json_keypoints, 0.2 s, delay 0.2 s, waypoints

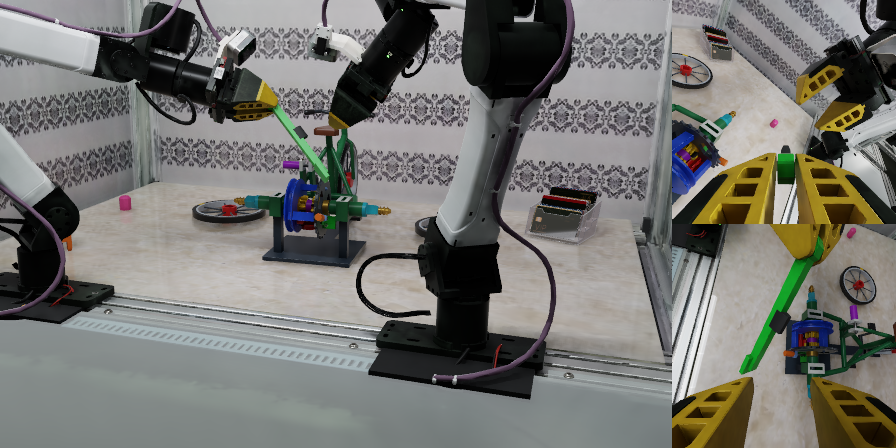R 186 -88 258, 15 64 -76, 96 9 27, 38. L 194 25 269, 24 -94 -24, -75 -34 56, 10. Camera -865 -412 398, 92 29 -27, 30 -95 1
{"right": {"points": [168.4, -164.6, 349.2, 158.2, -90.8, 250.7, 214.3, -85.3, 266.2]}, "left": {"points": [165.1, 137.2, 298.6, 183.2, 19.4, 277.6, 205.6, 29.6, 260.9]}}

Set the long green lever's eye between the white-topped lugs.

{"right": {"points": [137.2, -199.2, 387.4, 156.5, -130.5, 286.5, 211.2, -139.0, 308.7]}, "left": {"points": [192.6, 135.0, 297.2, 204.6, 24.4, 251.1, 207.0, 33.8, 233.6]}}
